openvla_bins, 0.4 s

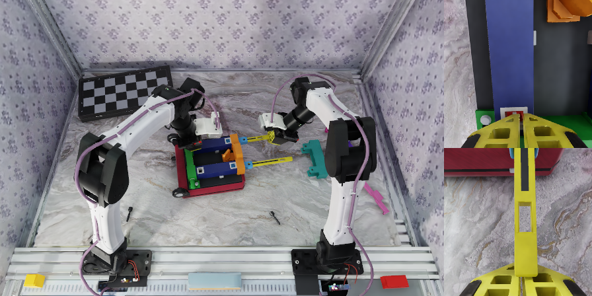R 163 -27 1034, -54 51 67, -17 -84 51, 0. L -81 -10 972, 23 47 85, 17 84 -51, 0. Camera 953, 0 -50 -86

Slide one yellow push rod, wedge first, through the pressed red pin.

128 128 128 129 128 128 0 128 128 128 128 128 128 0
